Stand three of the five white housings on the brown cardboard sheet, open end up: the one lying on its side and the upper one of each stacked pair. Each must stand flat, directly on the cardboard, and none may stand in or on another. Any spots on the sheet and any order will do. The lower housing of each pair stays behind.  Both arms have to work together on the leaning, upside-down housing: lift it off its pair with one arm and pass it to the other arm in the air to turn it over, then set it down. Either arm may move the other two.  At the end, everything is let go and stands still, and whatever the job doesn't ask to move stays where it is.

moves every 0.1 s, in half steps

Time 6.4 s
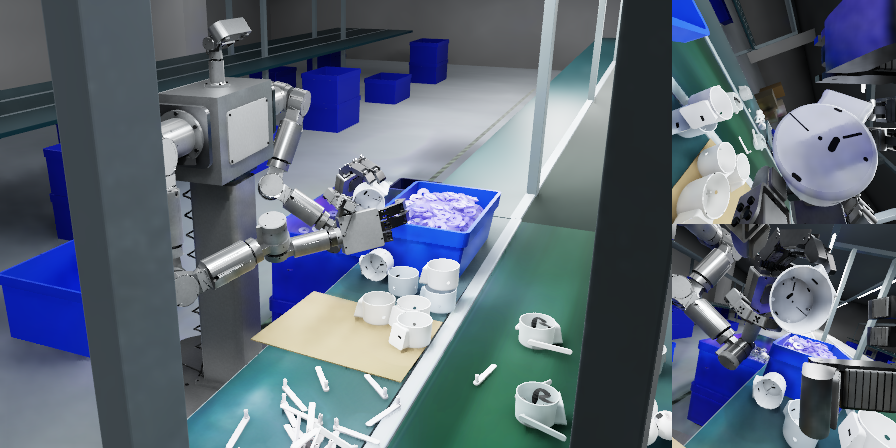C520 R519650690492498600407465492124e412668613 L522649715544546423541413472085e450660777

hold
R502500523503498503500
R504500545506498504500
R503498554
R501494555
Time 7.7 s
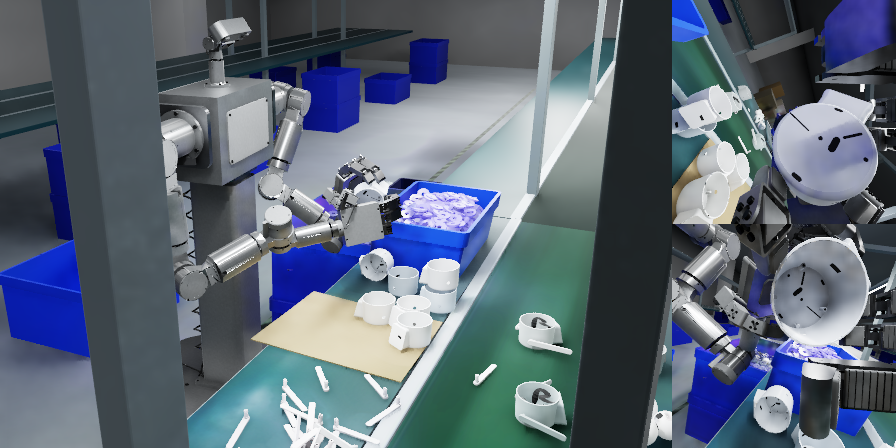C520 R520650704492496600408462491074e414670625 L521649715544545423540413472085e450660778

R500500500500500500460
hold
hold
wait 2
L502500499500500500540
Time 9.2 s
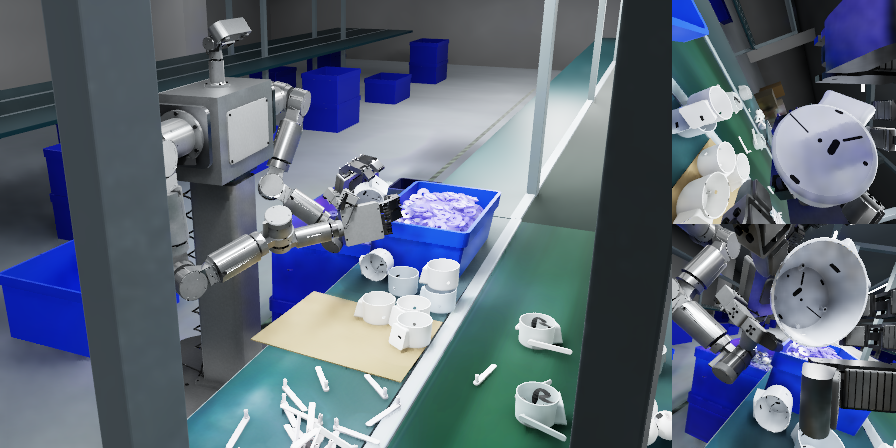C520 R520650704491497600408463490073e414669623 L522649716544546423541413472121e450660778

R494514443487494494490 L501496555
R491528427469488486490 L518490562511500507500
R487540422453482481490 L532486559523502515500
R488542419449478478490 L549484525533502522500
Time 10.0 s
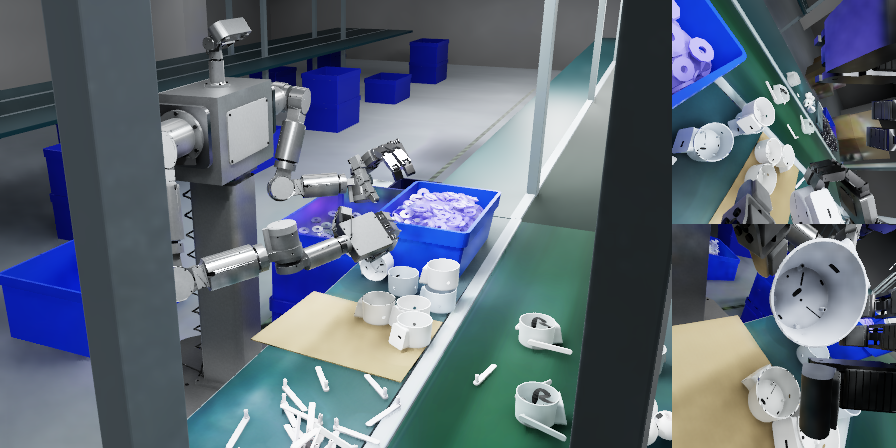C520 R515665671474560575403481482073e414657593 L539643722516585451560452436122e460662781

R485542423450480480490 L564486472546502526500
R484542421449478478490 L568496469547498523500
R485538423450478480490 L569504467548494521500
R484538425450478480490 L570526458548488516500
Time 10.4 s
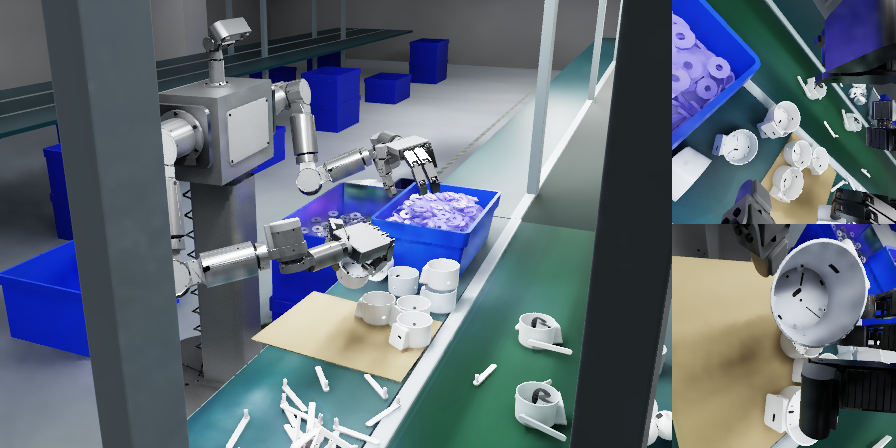C520 R511674655477588542405489471073e415651587 L553644715500599484568489427122e480655778

R485540423451478477490 L571546449547482513500
R485542423452480479490 L559568447540474505500
R483544423450480480490 L550580446535470496500
R486564431455482482490 L540588447531470493496
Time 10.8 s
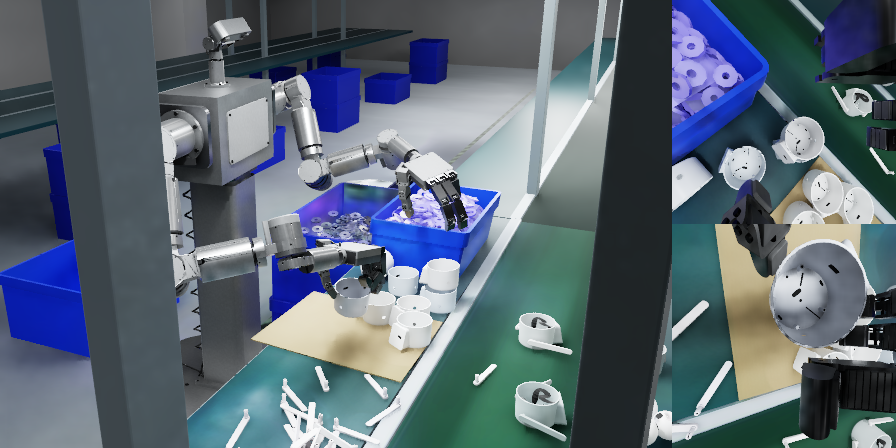C520 R509684637490599504408492461073e414647582 L566660704497599514581510442122e482647771

R488586438460484485490 L540590452529470487500
R493584469478490493490 L529574458522476490500
R498574494 L522556467517482494500
R498540501 L514528484509490497500
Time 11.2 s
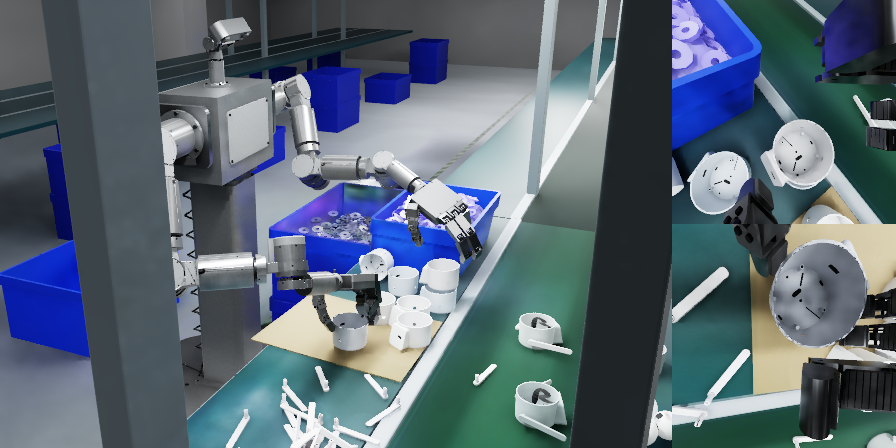C520 R507701631495599488411490456073e414649584 L571675695499596529589514457119e478643766

R499508503 L503502497
hold
Le503506508
Le503506508
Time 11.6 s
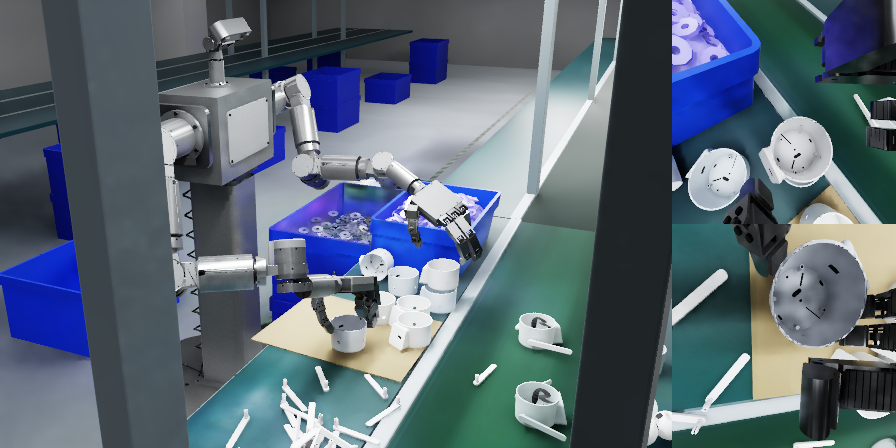C520 R506702631495599489411490456073e414650584 L571675695499596529590514458119e479643765

hold
hold
hold
hold
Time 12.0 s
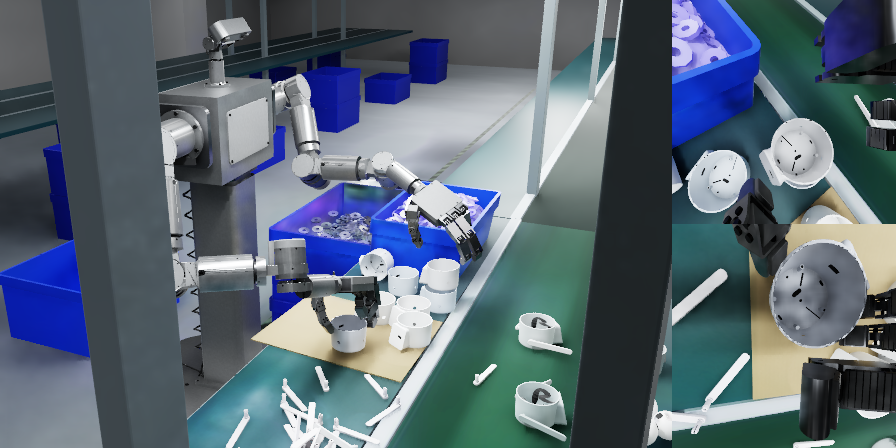C520 R507702631495599489411490456073e414650585 L571676695499596529590514458119e479643766

R499504498501500497490 L500526506506504494500
R499510498 L500554513512506487500
R498512501504500499490 L497568510511506490500
R498512501503500497490 L498570505506504494500
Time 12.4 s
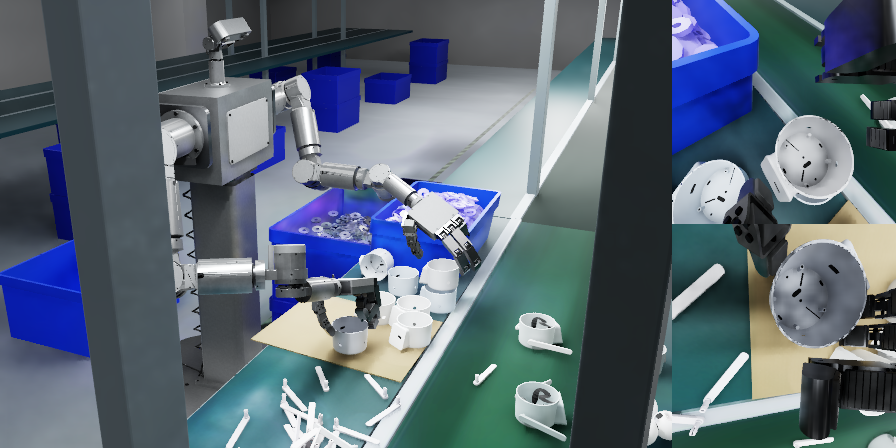C520 R507703631497599490410493456073e413651586 L571686696508593535589509456119e479648771

R498512501503500497490 L498554501
R498512501 L497540499
R498506501502500499540 L497522499500500500460
R500500500502500499540 L500504500500500500460
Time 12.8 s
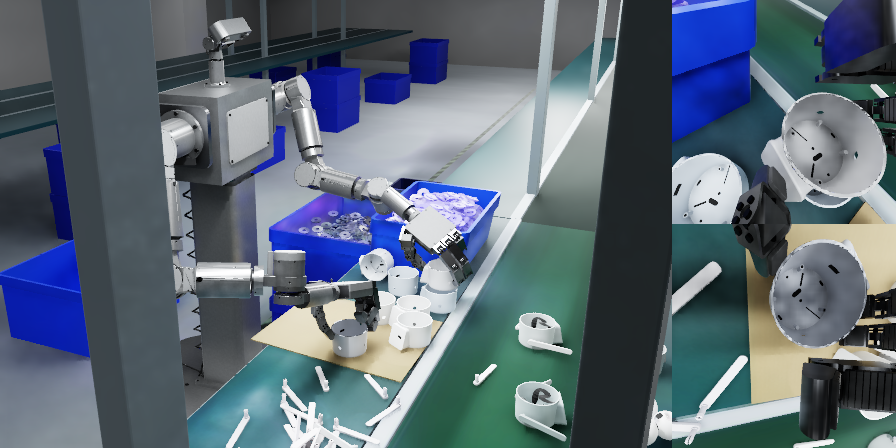C520 R507705631499600492410495456084e412652587 L570693696508593536589509455081e481650774

R500500500500500500540 L500500500500500500460
R500500500500500500517 L500500500500500500460
R500500500500500500514 L500500500500500500460
R500500500500500500506 L498500501500500500460
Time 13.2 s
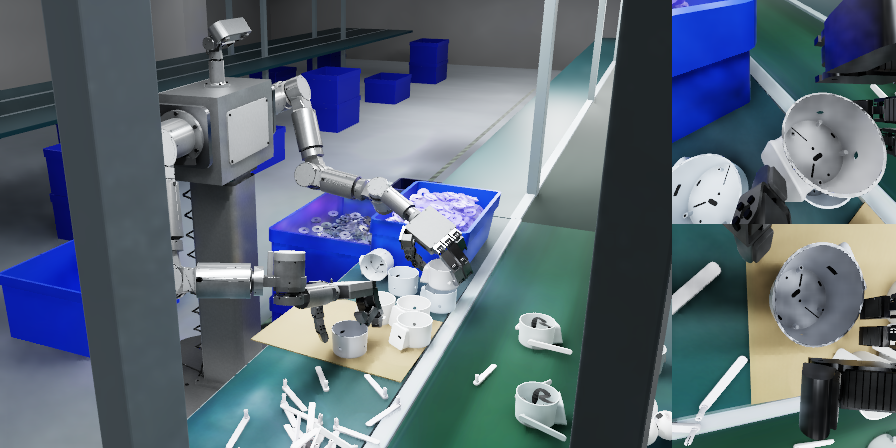C520 R507705631499600492410495456111e412652587 L571693696509593536589509455081e481650774

L500500500500500500460
hold
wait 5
R500476500 L501474502
R500450500 L503448503
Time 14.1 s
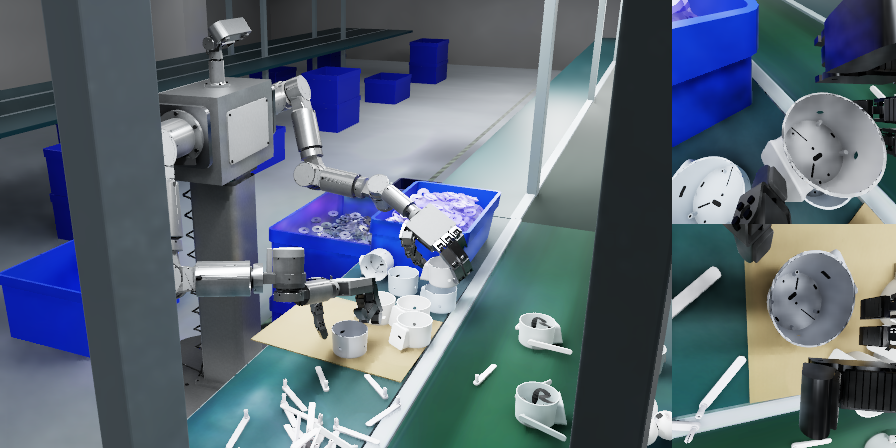C520 R507701632498600493410495456111e412651585 L571690697509593536589509455081e479650773

R498424490 L479438495500508500490
R494406479 L452432484500516500490
R481422447 L421466471500522500490
R471444415 L396506459501528502490
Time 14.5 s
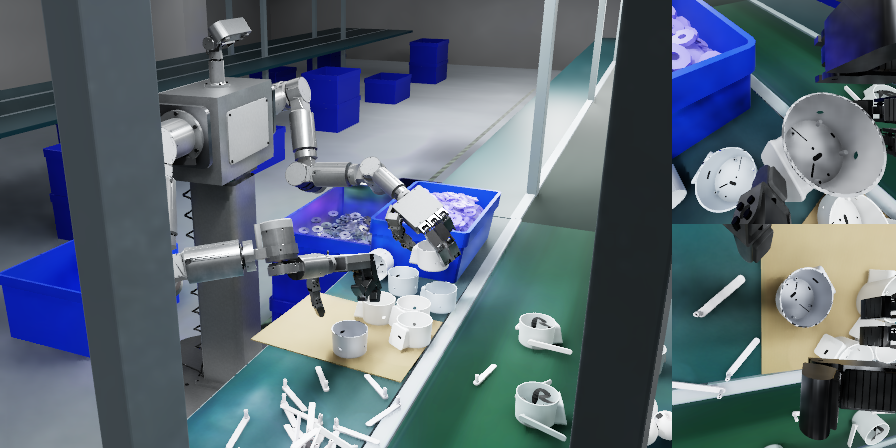C520 R504684624499600493410496456112e409644577 L559679692514593535582509444081e473650771

R467454408 L388516455499530503490
R467458408 L389516457498530501490
R473466425 L389514457500530500490
R478474440 L389516457501530502490
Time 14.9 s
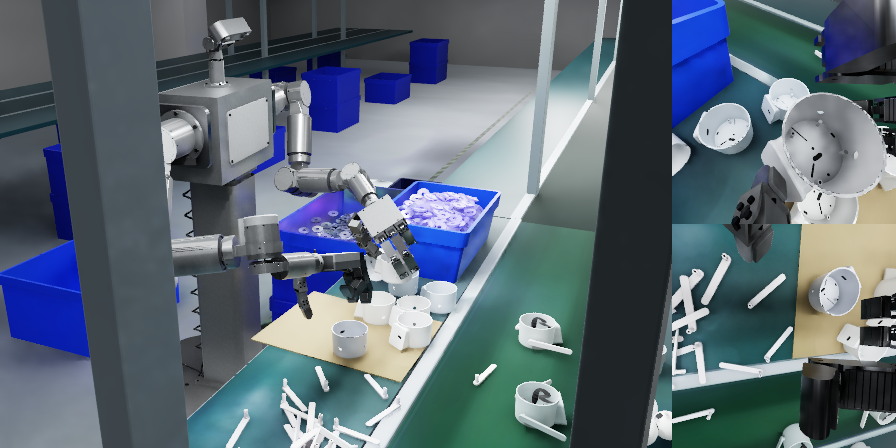C520 R498676605499600492410495456112e404637572 L534682682520593530567509427081e465655774

R489486470 L391514458499530503490
R496498495 L391512458498530501490
L391512457498532501490
L389512457498532501490
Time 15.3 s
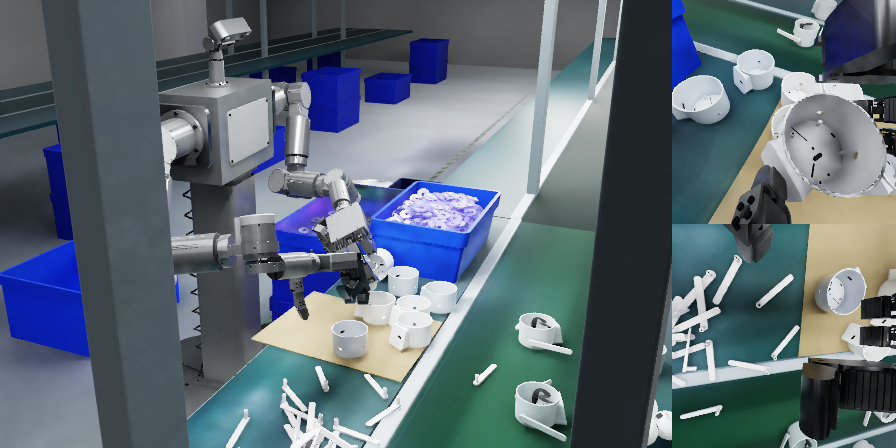C520 R497675603499600492410495456112e403636570 L511685673527593523548508413081e461657776

L391514457500530500490
L391516457501530502490
L409542465499524503490
L428568473498520501490
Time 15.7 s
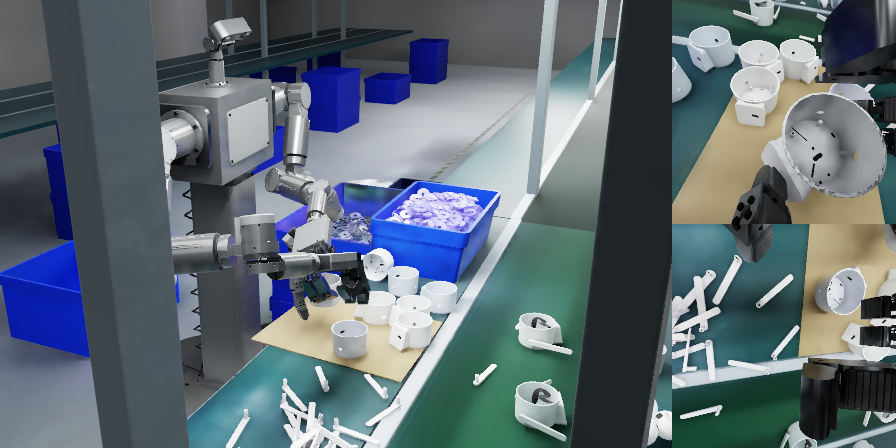C520 R497675603499600492410495456112e403636570 L489692665531593517529507405081e458657776

L459572485501510502490
L492566496
L500536500
L498506501
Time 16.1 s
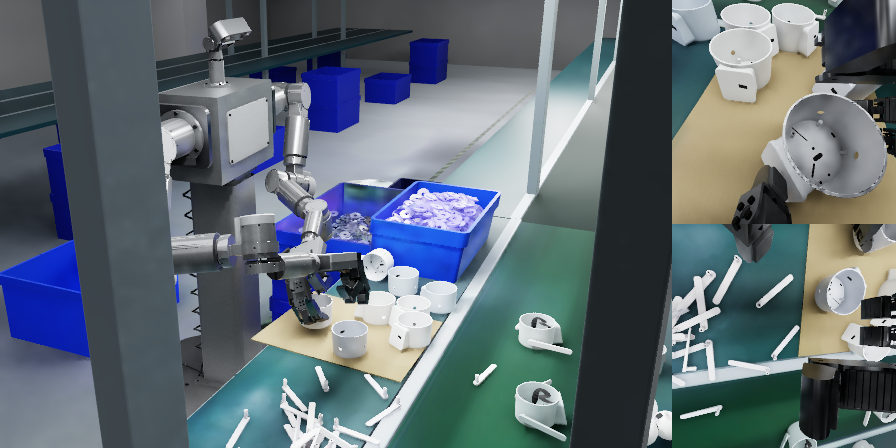C520 R497675603499600492410495456112e403636570 L486704664531594517526509404081e459657777

hold
hold
hold
L500508500
L500518500
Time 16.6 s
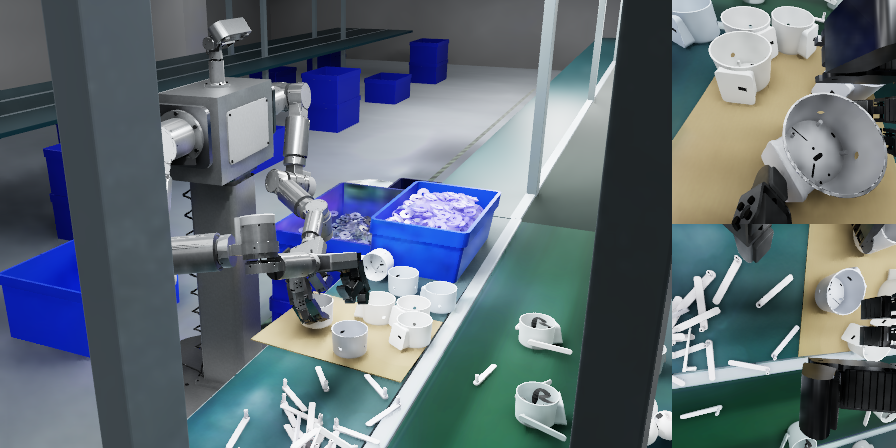C520 R497675603499600492410495456112e403636570 L486704664531594517526508404081e459657777

L500520500
L500518500
L500510500498500501540
L500502500498500501540
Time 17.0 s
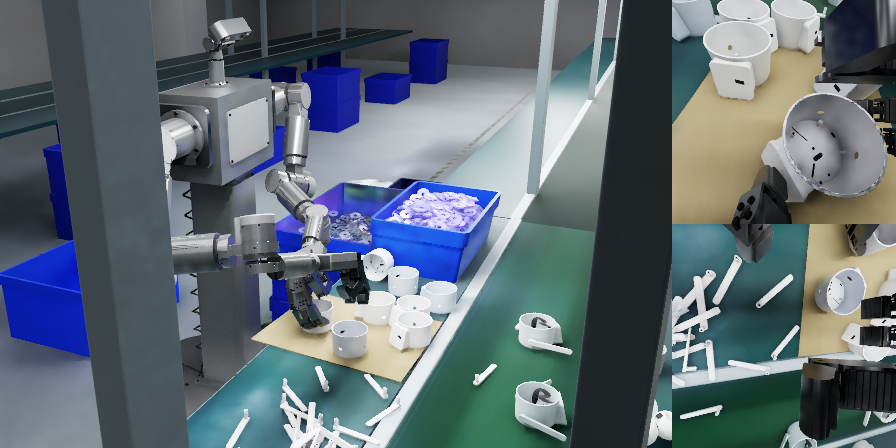C520 R497675603499600492410495456112e403636570 L486707664531594516526508404092e459657777

L500500500501500502540
L500500500500500500510
L500500500500500500507
hold
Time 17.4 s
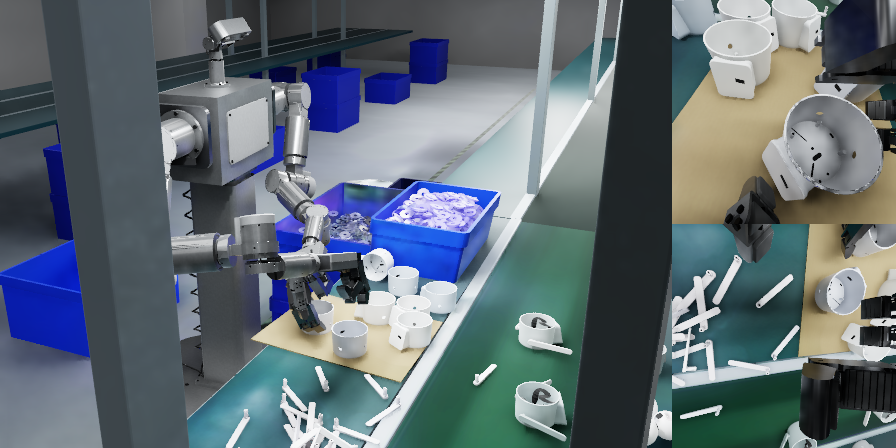C520 R497675603499600492410495456112e403636570 L486707664530594516527508404111e459657777

hold
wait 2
L500470500
L500438500
L511420519499492492500
